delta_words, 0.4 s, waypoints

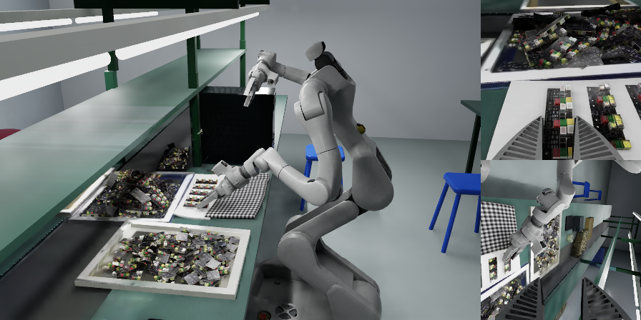R 28 416 1934, -32 42 -85, -1 -90 -44, 51. L -167 813 1687, -76 64 14, 18 0 98, 39. Base. Camera 841, 0 34 94, 100 0 0

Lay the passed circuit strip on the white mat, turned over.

R down 1 away 1 tipaway 0 open 2 L tipaway 0 open 15 B500500499
